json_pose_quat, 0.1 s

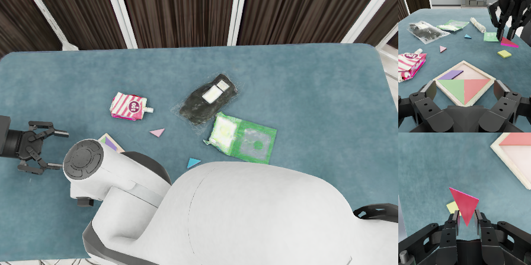R 346 180 82, -1 -1 -100, 99 15 -1, 23. L 449 396 88, 9 -89 -45, -99 -10 0, 85. Camera 241 -13 833, 37 4 -93, 10 -100 0
{"right": {"position": [0.346, 0.180, 0.082], "rotation": [0.002, 0.651, 0.759, -0.007], "gripper": 0.023}, "left": {"position": [0.449, 0.396, 0.088], "rotation": [0.352, 0.633, -0.569, 0.388], "gripper": 0.085}}

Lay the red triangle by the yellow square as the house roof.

{"right": {"position": [0.350, 0.184, 0.078], "rotation": [0.001, 0.633, 0.774, -0.001], "gripper": 0.000}}
